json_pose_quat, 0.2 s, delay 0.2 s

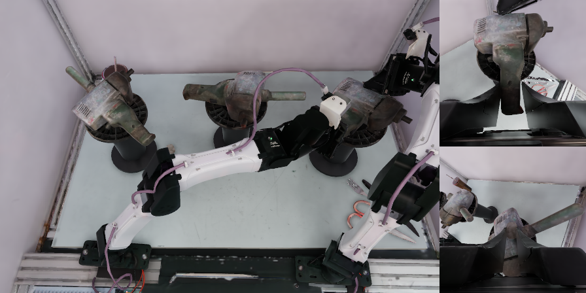R 428 -380 311, 72 52 -47, 38 -85 -36, 24. L 301 -281 247, 63 -71 -31, -72 -69 12, 47. Camera -192 -49 967, 52 8 -85, 8 -100 -4
{"right": {"position": [0.428, -0.380, 0.311], "rotation": [0.257, -0.852, -0.091, -0.447], "gripper": 0.024}, "left": {"position": [0.301, -0.281, 0.247], "rotation": [0.274, 0.759, -0.284, 0.518], "gripper": 0.047}}

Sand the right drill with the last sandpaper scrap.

{"right": {"position": [0.446, -0.360, 0.299], "rotation": [0.275, -0.855, -0.098, -0.428], "gripper": 0.000}, "left": {"position": [0.303, -0.279, 0.247], "rotation": [0.272, 0.762, -0.282, 0.515], "gripper": 0.001}}
